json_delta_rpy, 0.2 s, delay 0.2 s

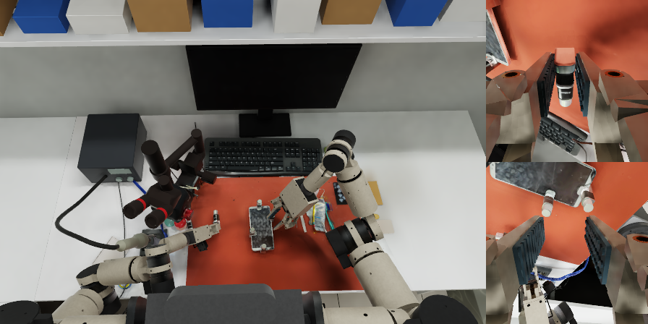R 325 -141 169, -18 40 -90, -91 -42 0, 32. L 341 50 54, 41 -41 -81, -7 87 -48, 16. Camera 7 -23 1190, 45 -2 -89, -3 -100 1

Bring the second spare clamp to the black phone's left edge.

{"right": {"grip": 0.43}, "left": {"position": {"x": 2.2, "y": -3.7, "z": 0.2}, "rotation": {"roll": 2.9, "pitch": -4.3, "yaw": -6.7}, "grip": 0.00}}
